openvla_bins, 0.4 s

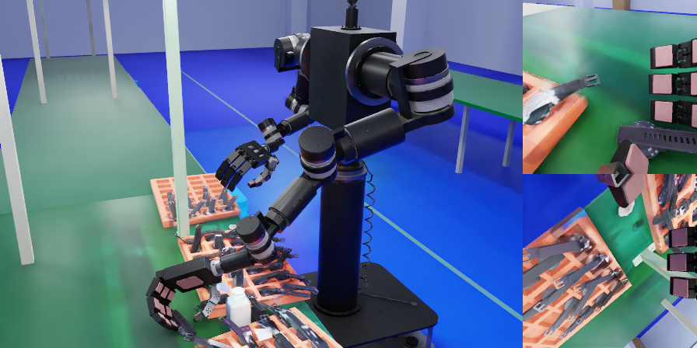R -76 42 2163, 13 86 -49, -96 -2 -28, 80, tips -30 89 162, -5 172 196, -9 197 172, -7 217 144. L -215 419 1504, -12 85 51, 85 -17 49, 55, tips -23 -98 158, -24 -153 166, -30 -175 143, -30 -193 114. Camera 945, 0 -94 -34

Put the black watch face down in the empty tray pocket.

128 128 128 128 128 128 175 128 128 128 128 128 128 128 128 128 128 128 128 127 129 127 128 128 128 113 128 128 128 128 128 128 128 128 128 128 128 128
